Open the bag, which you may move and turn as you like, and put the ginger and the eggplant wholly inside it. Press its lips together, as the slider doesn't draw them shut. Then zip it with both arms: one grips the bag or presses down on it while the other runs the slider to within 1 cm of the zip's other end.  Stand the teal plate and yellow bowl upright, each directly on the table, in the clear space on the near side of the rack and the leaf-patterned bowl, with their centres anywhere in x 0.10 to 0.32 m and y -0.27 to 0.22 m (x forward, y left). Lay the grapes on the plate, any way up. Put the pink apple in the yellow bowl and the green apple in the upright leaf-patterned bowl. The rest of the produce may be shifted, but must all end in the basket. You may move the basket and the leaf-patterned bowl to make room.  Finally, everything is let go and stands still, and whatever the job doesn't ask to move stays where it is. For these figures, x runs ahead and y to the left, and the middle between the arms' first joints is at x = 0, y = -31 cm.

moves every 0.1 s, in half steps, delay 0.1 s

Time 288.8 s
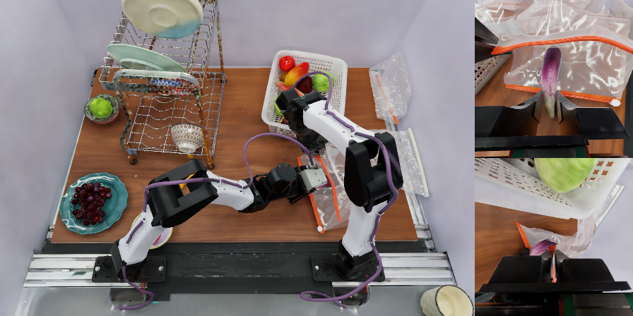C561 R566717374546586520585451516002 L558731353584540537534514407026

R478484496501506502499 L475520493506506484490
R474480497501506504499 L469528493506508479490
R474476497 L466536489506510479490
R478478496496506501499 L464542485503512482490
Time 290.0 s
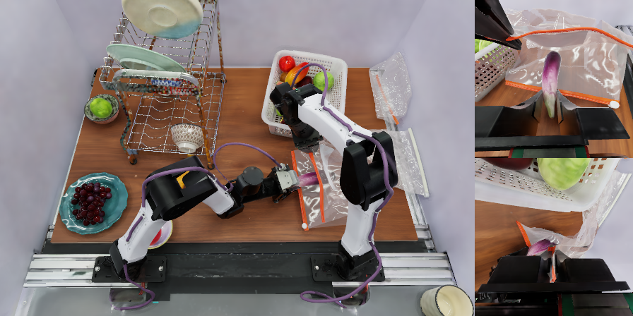C561 R560712374543588518589455504002 L548729355594515532530515406026

R493494490493498498499 L457568475490510517490
R493494492493498496499 L459564473490510517490
R495494491493498496499 L459564474489510518490
R493492492493496496499 L459564473489510518490
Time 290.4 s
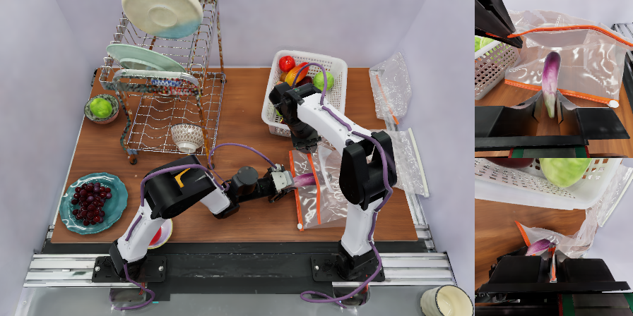C561 R559713373542589516590457502002 L546729355594515531528516405026

R496492493494496495499 L457564475489510518490
R498492492494496493499 L461564474489508518490
R501492496494494493499 L465564475489506518490
R503492495493494492499 L470564475489506518490
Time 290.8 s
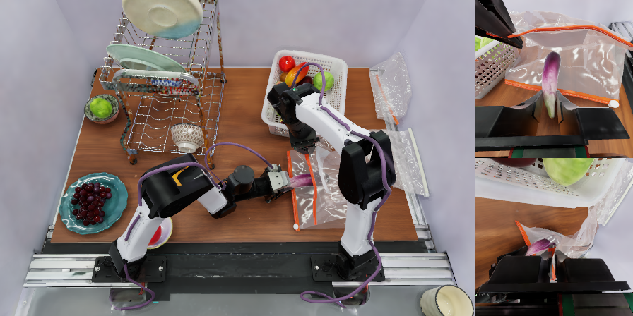C561 R557713373541590515591458500002 L544729354595515529526516405026

R505492496494492493499 L472564475489504518490
R505492496494492493499 L472564477487504518490
R505492496494492493499 L472564477487504518490
R505492496496494493499 L472564477487504518490
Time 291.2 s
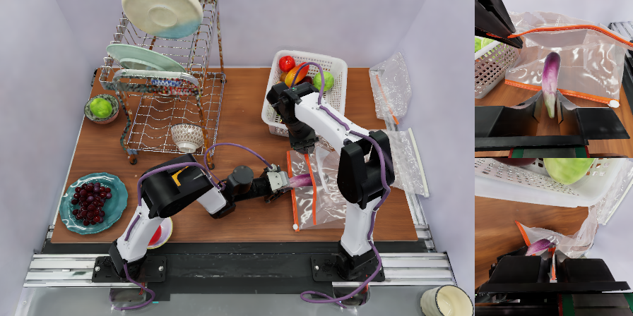C561 R557713372541590514591458501002 L543729354595514529526516405026

R510492497496494493499 L477562480489504518490
R512490499498496494499 L482556482488504516490
R514490498498496494499 L484556482488504516490
R515492500498496494499 L485556484488504516490
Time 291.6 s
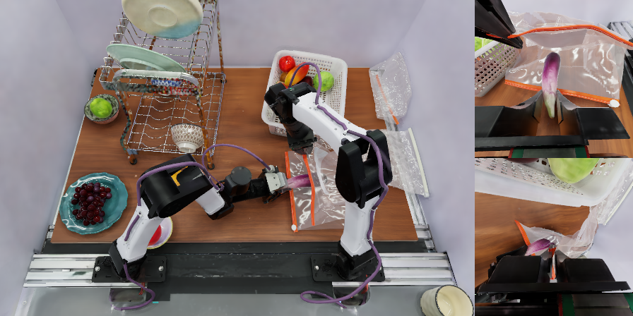C561 R556713372541590513591458502002 L542729354595514529526517405026

R513492500498496494499 L485556484488504516490
R513492500 L485558484489504518490
R511494501 L485558484489504518490
R510496499 L483560484487504518490
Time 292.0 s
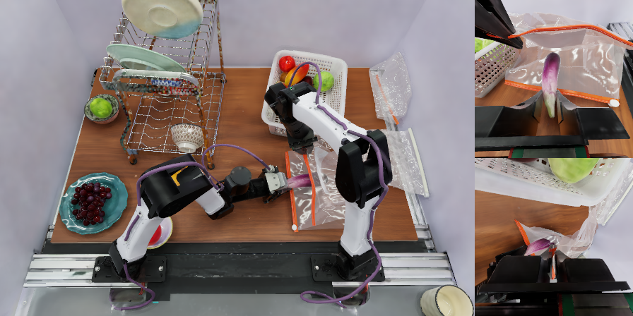C561 R556712372541590513591458503002 L542729354595513528526517405026

R508496500 L483560484487504518490
R508496500 L483560484487504518490
R508496500 L483560484487502518490
R506496500 L483560484487502518490
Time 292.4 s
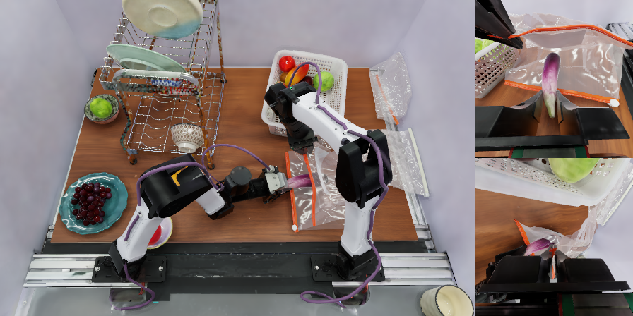C561 R556712372542590513590458504002 L543729353595513528526517405026

R506496500 L483562484487502518490
R506496500 L483562484487502518490
R507496502 L483562484487502518490
R506498500 L483562484487502518490
R506498500 L483562484487502518490
R504498501 L483562484487502518490
R506498500 L483562484487502518490
R506498500 L481562485487502518490
R504498501 L483562484487502518490
R504498501 L483562484487502518490
R500500500500500500499 L500500500500500500490
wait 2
L499506498
R500500500500500500514 L498506499
R500500500500500500514 L498506501
R499500502500500500512 L498506501
R492504507506506505500
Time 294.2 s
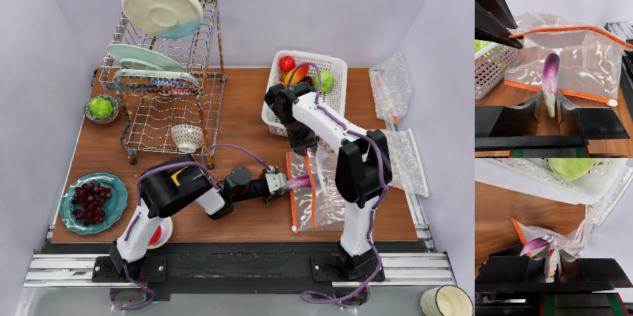C561 R557712371544589512589455509016 L543729353595513527524517404026

R490506507506506507500 L499504502
R490506507506506507500 L499504502
R490506507506506507500 L499504502
R490506507506506507515 L499502502
R490506507506504507515
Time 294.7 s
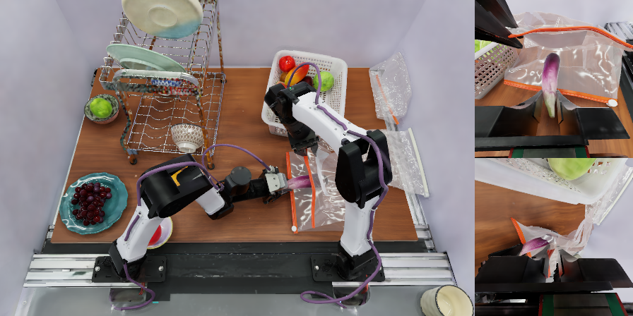C561 R557711371544589512589455508018 L543729353595514526524517404026

R492506507504504505511
R491506505502502506500 L501492504
R492508500 L503490503
R494508500 L503490503
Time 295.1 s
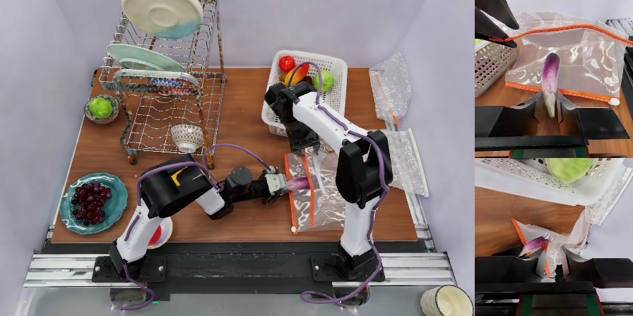C561 R557711372544589514589455506031 L542731352595516526524516404026

R484484496 L503490503
R476462490 L503490503
R482452489501510504500 L503488503
R497456482502520501500 L502490501
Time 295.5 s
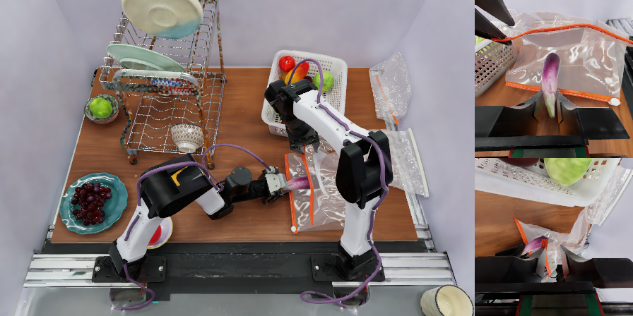C561 R556708373542589516590457503031 L542730353595516527524516404026

R515478473504532499505 L502496501
R529492473506540498505 L507494502502500491490
R538498479513546500507 L509492504501500489490
R544504481515550500500 L509494504500500487490
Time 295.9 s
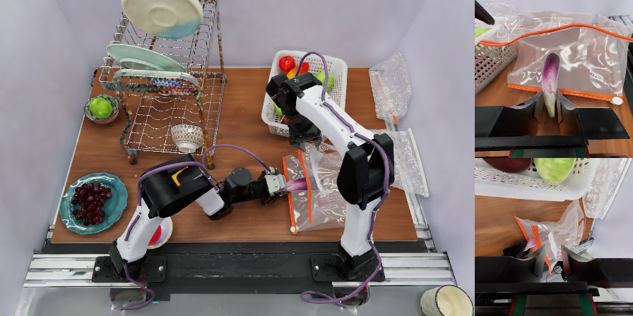C561 R556703372543589516590459489036 L541732352595517527524515404026

R548510480514550498507 L507496504499500488490
R544514485515550500500 L507500504499500488490
R540518486515550500506 L507502504497502488490
R541518490517550501500 L506504505495502489490
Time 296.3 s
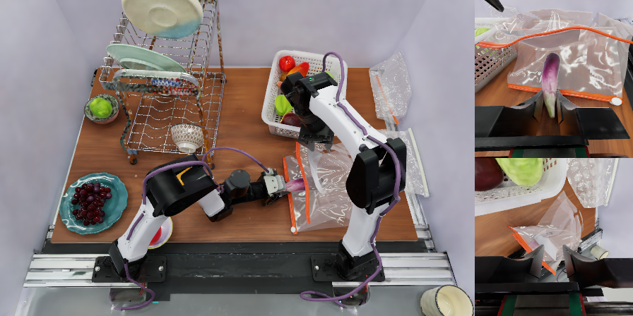C561 R564702370546588513585461464043 L542733352595514527525515404026

R540518488519550501506 L506508505495500491490
R539518491519550501500 L506510505495502491490
R543520490520550503506 L506512505493502492490
R547522490518550505500 L505514503494502493490
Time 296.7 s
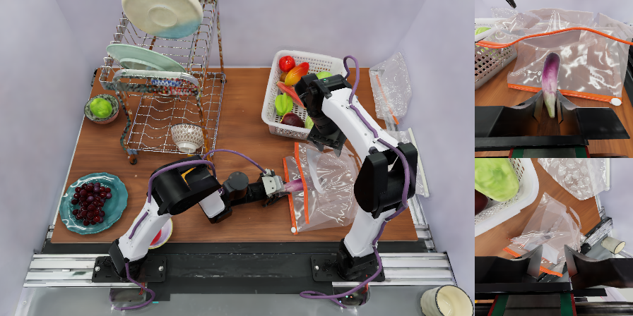C561 R571702368548587510574466441049 L542734353596510528526513404026

R552528487515550510505 L505518503492502494490
R554528486516548512500 L506520505493502496490
R550530487515548514505 L506518505493502498490
R546534487514546519500 L506516505494502500490
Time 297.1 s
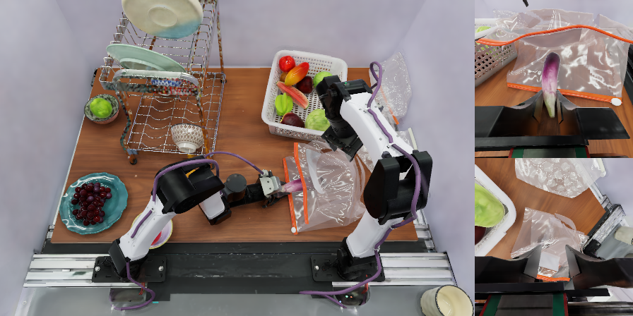C561 R581703366548587506556475421055 L542735353596507528527511404026

R540536488514546521505 L505514503494502502490
R540540486514544521500 L505514503494502502490
R538540487515544523505 L505514503494502502490
R538538487515544523500 L505514503494502502490
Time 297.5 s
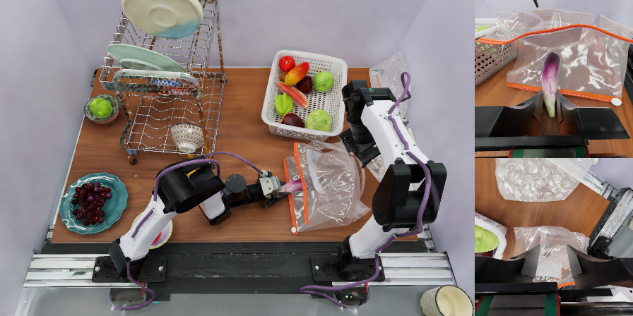C561 R591706364545589503536485408060 L542735353596506528527510404026

R535540490516544525505 L505514503494502502490
R531544493516544525500 L502512501495502504490
R522556498512532521500 L500512500
R515562502509520516500 L498512499
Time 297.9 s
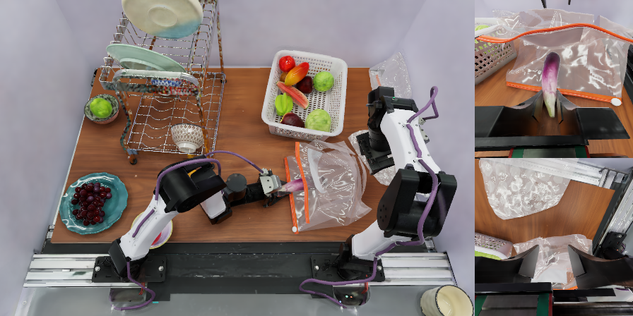C561 R600709361539592501514495401065 L543735353596505527526509404026

R508560506506510513500 L498512499
R501556510503504512500 L498510499
R499550511503500510500 L498510499
R494548508501498510500 L498510499
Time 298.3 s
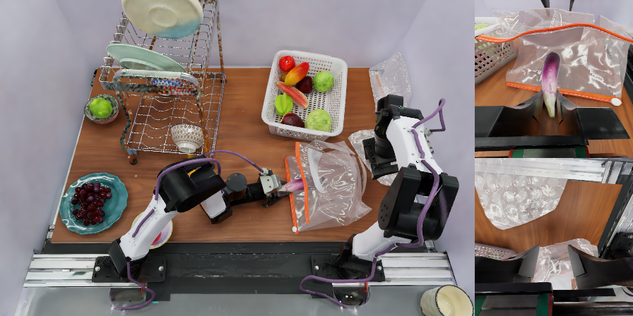C561 R604714360537593501506499400065 L543735353596506527526508404026

R493548504499496511500 L499508498
R493546504496496509500 L499506498
R492546502496496509500 L499506498
R490548503495496510500 L499504498
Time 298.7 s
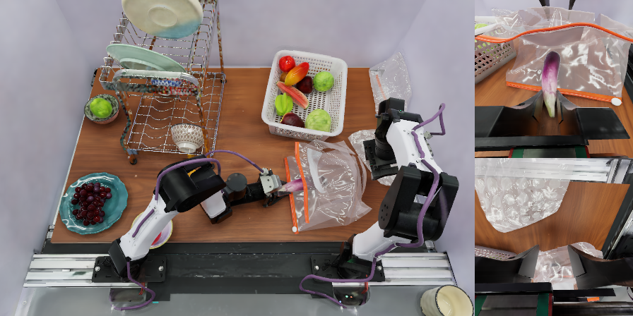C561 R605717361537593503505501400065 L543736353596506527526508404026

R489548499493496510500
R489542499493494510500 L499504498
R487540498493494510500 L499504498
R486538496491494511500
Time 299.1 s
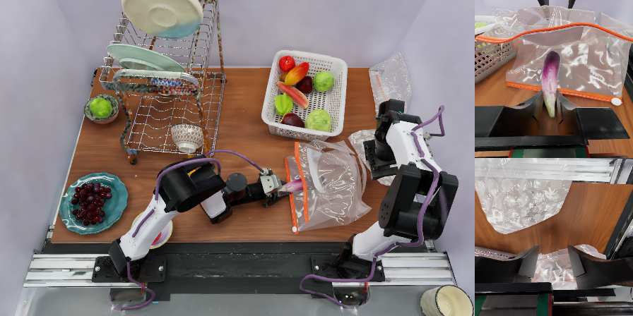C561 R605719362537593504505502400065 L543736353596506527526508404026

R486536494491496511500
R486536494491496511500
R486532494492496509500
R491520496495496506500
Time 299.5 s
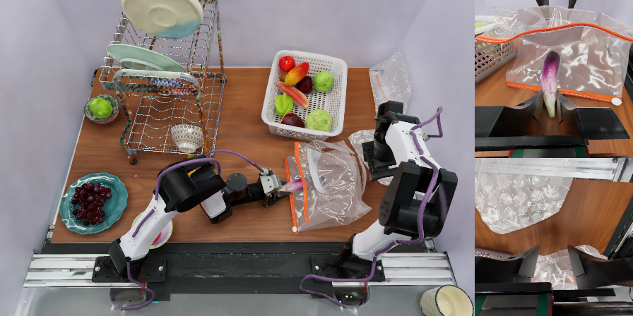C561 R605722361535594502506500400065 L543736353596506527526508404026

R494506500
hold
hold
hold
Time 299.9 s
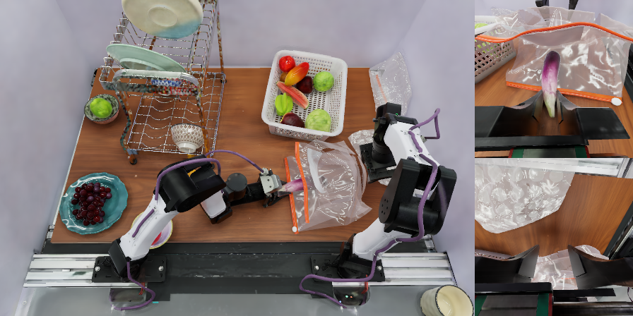C561 R604723361533594501507499400065 L543736353596506527526508404026

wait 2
R502522499 L498500501497500505490
R504544501 L498498501496500507490
R507562502 L498496499495500510490
R506574505 L498496499493500510490
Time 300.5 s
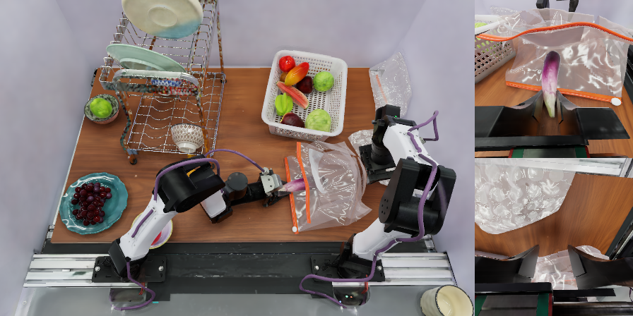C561 R604726361534594502507500400065 L543735353596508526526508404026

R501574504 L496498499491498511490
R497568503 L493504498489498514490
R483556499498502507500 L491516496491498511490
R475560499498502507500 L491516496492498509490
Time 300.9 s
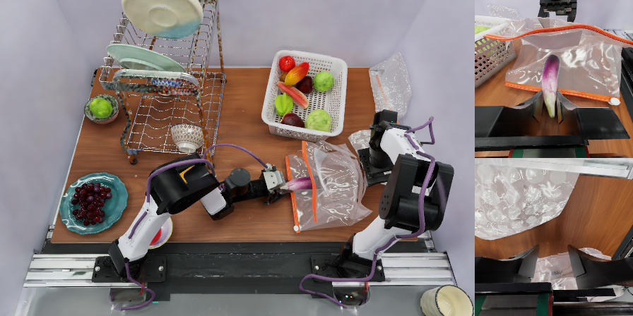C561 R606730362536593503508500400065 L544733353596512525525507403026

R464560498498502507500 L491514496493498506490
R454558499498502507500 L491514496493498506490
R449556498498504509500 L493516498493498506490
R443554498498504513500 L495516497495498506490
